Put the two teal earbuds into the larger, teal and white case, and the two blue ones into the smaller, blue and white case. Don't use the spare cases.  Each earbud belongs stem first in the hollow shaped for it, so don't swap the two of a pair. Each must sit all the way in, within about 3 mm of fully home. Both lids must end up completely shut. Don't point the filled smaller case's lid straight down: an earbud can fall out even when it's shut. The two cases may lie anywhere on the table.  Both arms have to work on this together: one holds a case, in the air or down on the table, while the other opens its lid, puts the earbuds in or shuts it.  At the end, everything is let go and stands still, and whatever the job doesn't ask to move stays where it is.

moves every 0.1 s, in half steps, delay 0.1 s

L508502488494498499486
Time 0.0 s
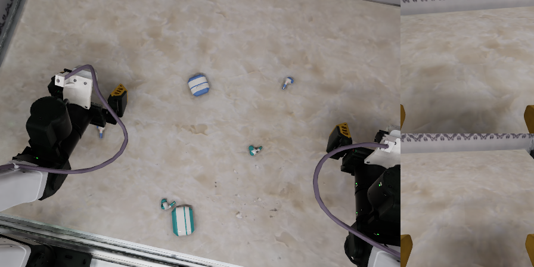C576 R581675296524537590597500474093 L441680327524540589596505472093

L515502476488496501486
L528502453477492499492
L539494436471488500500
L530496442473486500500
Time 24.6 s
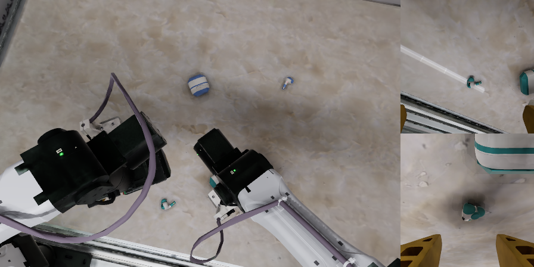C576 R528689276534592520441504581043 L465664271509599508593489534091

R498492511510494500500
R500492508510496498500
R502492508510496498500
R502492508508498498500
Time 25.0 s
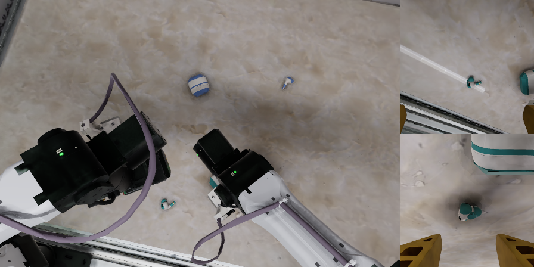C576 R528689276533592522440503580043 L465664271509599508593489534091

R501494506506498499500
R501496506
hold
hold
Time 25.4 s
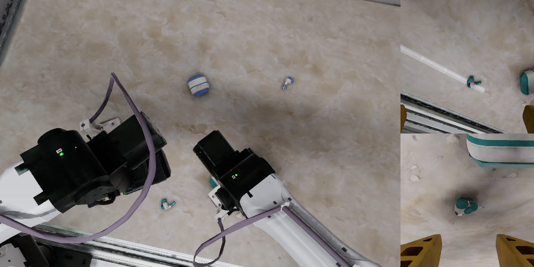C576 R528688277534591525439501579043 L465664271509599508593489534091

hold
hold
R500512498
R501524496500502500500
R501534496
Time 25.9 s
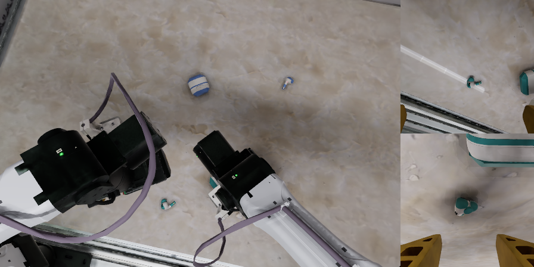C576 R528689277534591525439501579043 L465664271509599508593489534091

R500536498500504500500
R497532503
R497532503
R498536500
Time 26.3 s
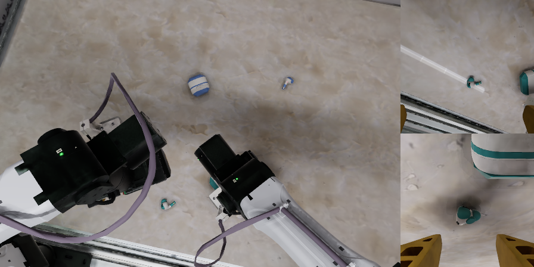C576 R528691277533591526438499579043 L465664271509599508593489534091

R502540498496504499500
R502544498495504497500
R501546496495504497500
R503542495495504497500
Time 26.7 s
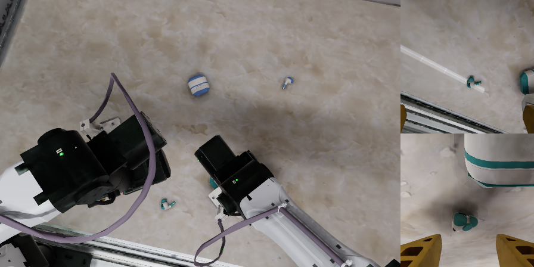C576 R528693277532591527438498579043 L465664271509599508593489534091

R503534495495504497500
R501528496495504497500
R502526498495504497500
R503526495493504497500
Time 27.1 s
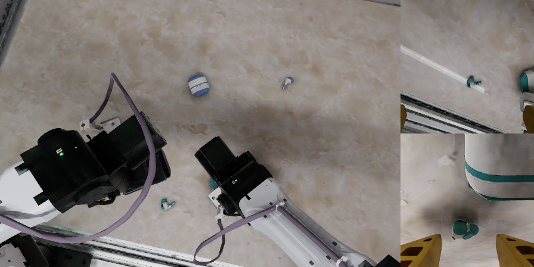C576 R528695277532591528438498579043 L465664271509599508593489534091

R503526495493504497500
R501522496495504497500
R500510500
hold
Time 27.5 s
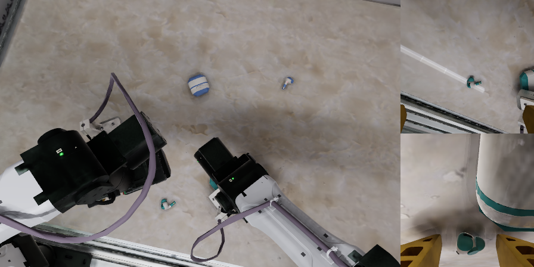C576 R528698277534591525439501579043 L465664271509599508593489534091

hold
hold
hold
R498500502500500500495
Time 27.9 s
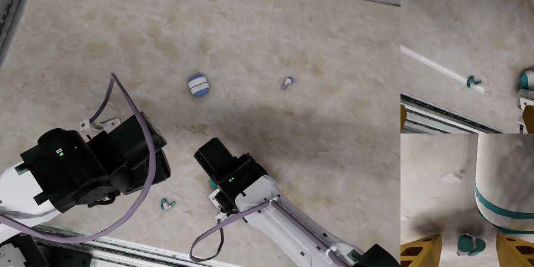C576 R528698277534591525440501580043 L465664271509599508593489534091

R498500502500500500495
R500500500500500500494
R500500500498500500494
R500500498498500500494
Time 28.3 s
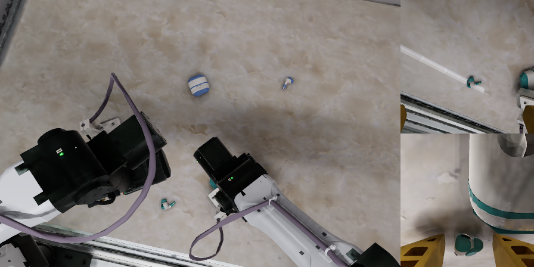C576 R528698277534591525440501580036 L465664271509599508593489534091

R500500498498500500494
R500500498498500500494
R500500498498500500494
R500500498498500500494
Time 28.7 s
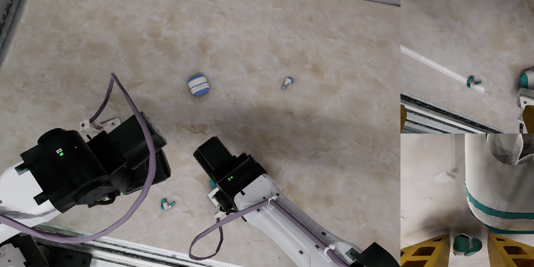C576 R528698277534590525440501580028 L465664271509599508593489534091

R499500496498500500494
R499500496498500500494
R501500496498500500494
R501500496498500500495
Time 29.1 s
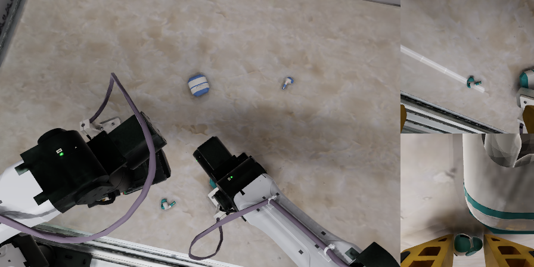C576 R528698277534590525440501580022 L465664271509599508593489534091

R502500498498500500495
R501492496498500500507
R501482496
R494468499495500507500
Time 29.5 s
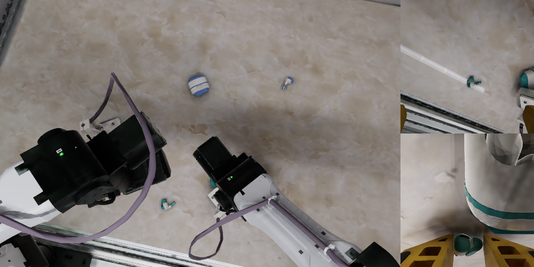C576 R528698277535591525440501580022 L465664271509599508593489534091

R485452507495502515500
R471448517490504529500
R464448522484506538500
R460454523479508546500
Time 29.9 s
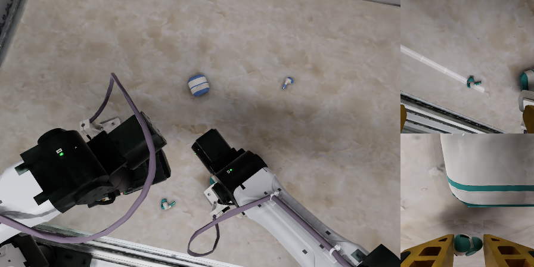C576 R525694279528594520441500581022 L465664271509599508593489534091

R455460518476504548500
R451472511472502549500
R450482507468502550500
R450488505467502553500
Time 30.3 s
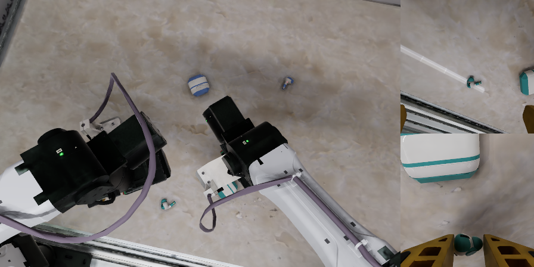C576 R519687284506599511447494585022 L465664271509599508593489534091

R450488505469502552500
R448486503469502554500
R444484504471500556500
R444484504472502557500
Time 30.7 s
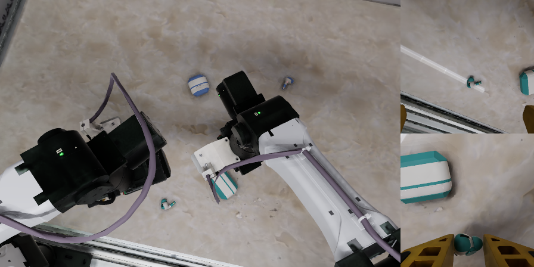C576 R512686287483598497453494588022 L465664271509599508593489534091

R444484504472502557500
R446484504472502559500
R446484504472504559500
R448484503473504561500
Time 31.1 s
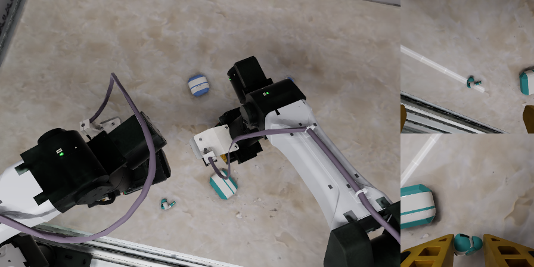C576 R506686289459590486458495591022 L465664271509599508593489534091

R446484506475504561500
R446482506475504563500
R446482508477506562500
R449480511477506564500
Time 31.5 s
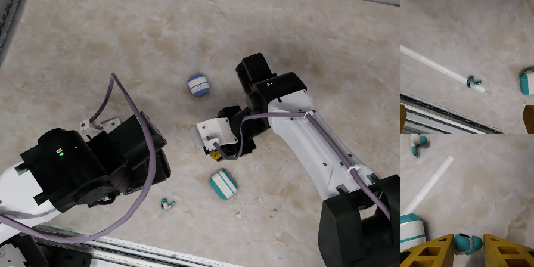C576 R500687290438575476463499593022 L465664271509599508593489534091

R448480516479508564500
R453480521484508559500
R459482519487508554500
R469486519493506543500
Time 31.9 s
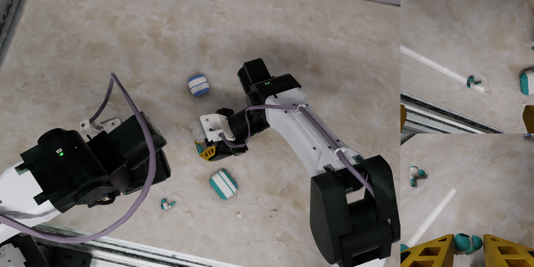C576 R494689290422555469466504594022 L465664271509599508593489534091

R480492519497506533500
R488496519501504524500
R491500516504504520500
R495500513503504516500
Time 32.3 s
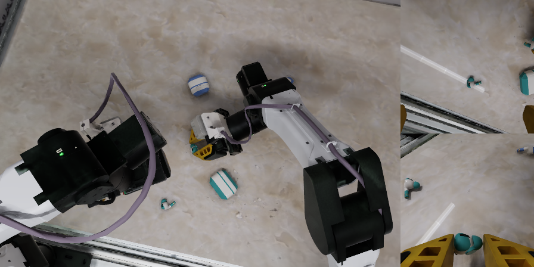C576 R491690290416545469467504594022 L465664271509599508593489534091

R497504513503504514500
R498510509501504512500
R499508506498504511500
R501508504498502511500
